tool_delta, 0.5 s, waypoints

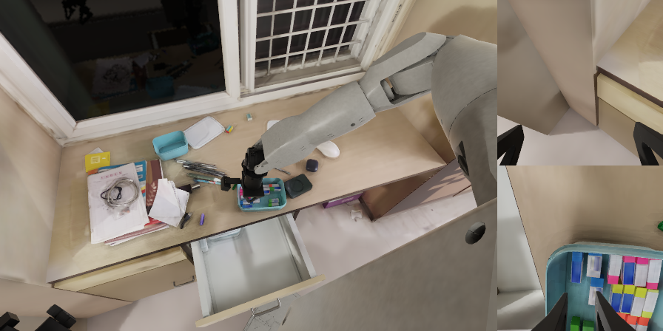R 5 797 377, -12 98 -13, -10 12 99, 23. L -513 712 -9, -69 60 39, 57 12 82, 89. Base. Head -57 57. Camera 866, 0 84 54, 100 0 0

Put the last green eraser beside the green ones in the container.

R488542470503493466509 L500500500500499500500 B500500500
